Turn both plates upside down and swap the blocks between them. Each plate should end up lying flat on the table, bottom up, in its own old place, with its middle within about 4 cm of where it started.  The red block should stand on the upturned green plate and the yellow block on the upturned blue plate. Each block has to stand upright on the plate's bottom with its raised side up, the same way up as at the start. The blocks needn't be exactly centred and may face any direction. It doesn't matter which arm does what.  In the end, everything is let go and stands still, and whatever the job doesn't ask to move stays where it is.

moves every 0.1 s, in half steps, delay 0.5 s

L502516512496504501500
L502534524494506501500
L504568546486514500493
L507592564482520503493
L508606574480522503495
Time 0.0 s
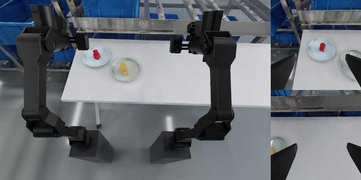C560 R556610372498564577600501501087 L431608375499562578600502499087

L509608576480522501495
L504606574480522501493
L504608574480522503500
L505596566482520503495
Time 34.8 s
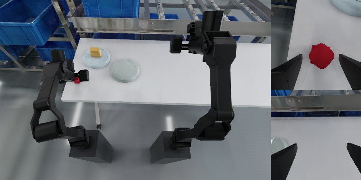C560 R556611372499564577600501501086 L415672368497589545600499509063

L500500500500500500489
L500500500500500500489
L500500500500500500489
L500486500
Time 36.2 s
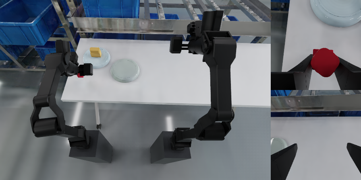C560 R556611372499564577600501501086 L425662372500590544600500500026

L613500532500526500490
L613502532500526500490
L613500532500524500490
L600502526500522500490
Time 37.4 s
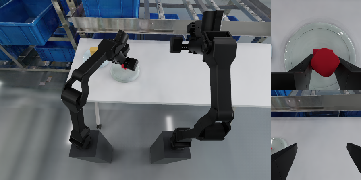C560 R556611372499564577600501501086 L486664390520590539589500454026

L500508500
L500516500
L500522500
L500526500
L500520500
L500510500
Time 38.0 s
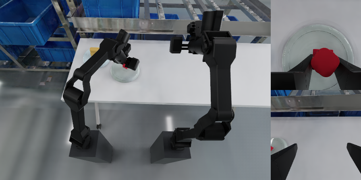C560 R556611372499564577600501501086 L487665390520590539588500453026

L500508498498500500537
L500508498498500500537
L500508498498500500528
L500502500500500500506
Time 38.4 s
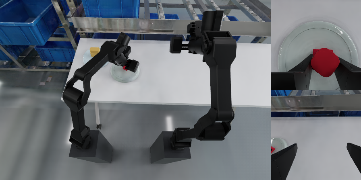C560 R556611372499564577600501501086 L487668390520590539588500453026

hold
hold
hold
L496488490
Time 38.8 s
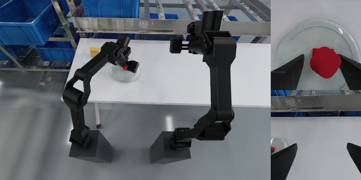C560 R556611372499564577600501501086 L487670390520590538588500453061

L493474483
L482446465
L473424450
L468418443
L468422443
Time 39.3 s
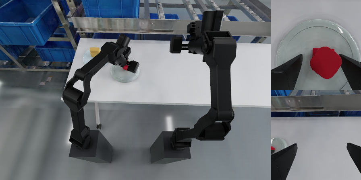C560 R556611372499564577600501501086 L487670389520590538588500453062

L477446457
L485466472
L494488487
L499494496
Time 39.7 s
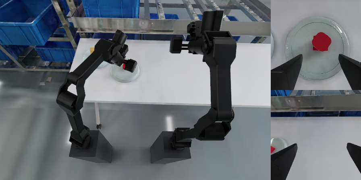C560 R556611372499564577600501501086 L483658382520590539588500453062

hold
hold
hold
hold
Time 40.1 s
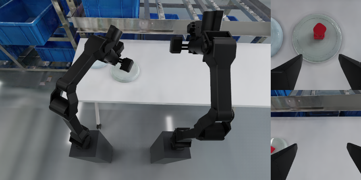C560 R556611372499564577600501501086 L479648374520590539588500453062

hold
hold
hold
hold
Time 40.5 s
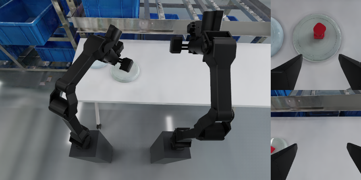C560 R556611372499564577600501501086 L479647374521590539588500453062

hold
hold
hold
hold
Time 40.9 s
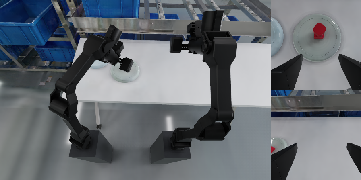C560 R556611372499564577600501501086 L479647374521590539588500453062

hold
hold
hold
hold
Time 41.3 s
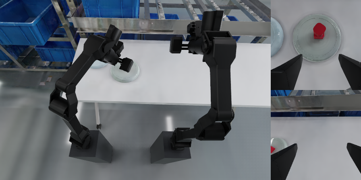C560 R556611372499564577600501501086 L479647374521590539588500453062

done
